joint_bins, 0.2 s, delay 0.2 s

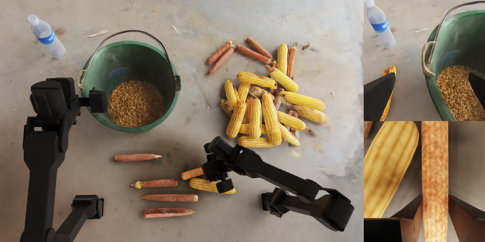R joints 52 87 42 -33 -17 -52, 132 -97 19, -10 34 -93, 97 26 -1, 24. L joints 0 71 75 -45 -1 -1, 355 341 285, 77 1 -64, 1 -100 0, 86. Camera 90 103 954, 25 -10 -96, -2 -100 10

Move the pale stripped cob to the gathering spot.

128 126 147 105 129 129 0 128 128 128 128 128 128 255
